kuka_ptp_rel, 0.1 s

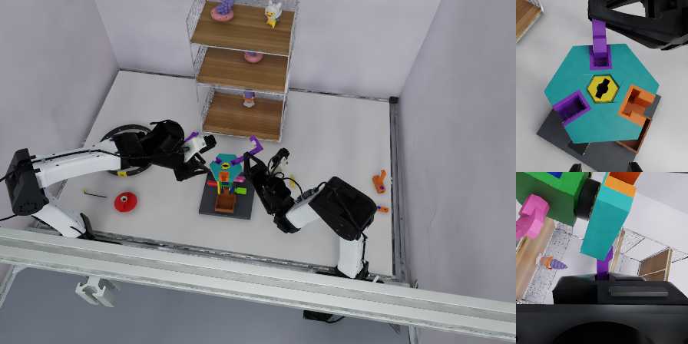R joints 58 102 35 69 24 68, 300 -54 187, 83 55 2, -21 29 93, 12. L joints -53 81 68 -32 6 4, 230 67 211, 34 -60 -72, -87 -49 0, 27. Camera -390 -180 1202, 53 7 -84, 15 -99 1

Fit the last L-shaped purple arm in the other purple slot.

R: PTP_REL {A1 0.01, A2 0.27, A3 -0.07, A4 -0.50, A5 -0.09, A6 0.03}
R: GRIP(0.0)
L: GRIP(27.9)
